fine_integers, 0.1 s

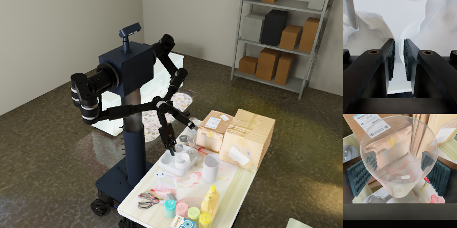R 481 35 276, 35 61 -71, 87 -50 0, 59. L 371 -29 41, 35 -2 -94, -3 -100 1, 12. Camera 1215 -1298 1400, -46 68 -56, 83 56 0
48105,3548,27565,-22495,-12993,-9188,5928,37134,-2929,4147,30772,-474,5581,1163

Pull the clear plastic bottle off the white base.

48207,3547,29068,-22457,-13047,-9257,5310,36908,-2925,4050,30787,-466,5490,323
